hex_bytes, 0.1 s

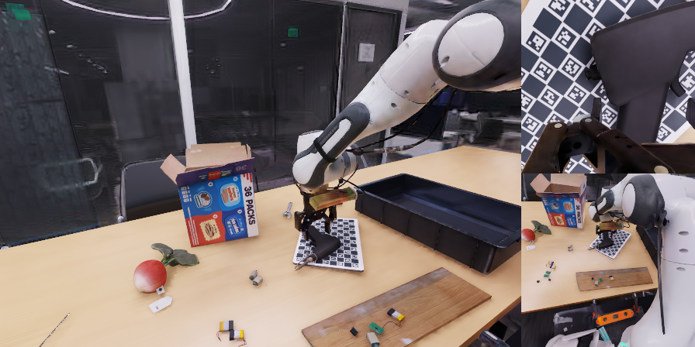R 176 473 729, 10 99 -4, -93 8 -36, 81. Camera 506, -1 32 95, 100 2 0

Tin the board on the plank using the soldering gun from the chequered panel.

80080080080080080015D
